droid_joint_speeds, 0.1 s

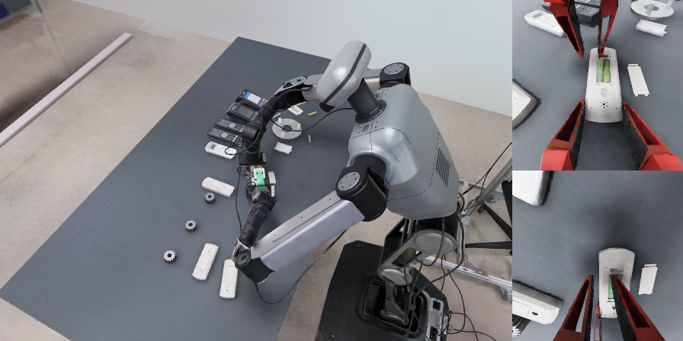R joints 19 171 -88 -27 -92 146, 424 -33 38, 6 -9 -99, -88 -48 -1, 21. L joints 2 144 -63 73 40 -38, 369 23 14, 38 -67 -64, -87 -49 -1, 49. Camera 25 835 1167, 26 -59 -76, -91 -40 0

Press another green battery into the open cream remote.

[-0.14, 0.00, 0.00, -0.17, 0.05, 0.00, 0.78, 0.00, 0.00, 0.00, 0.00, 0.00, 0.00, 0.95]
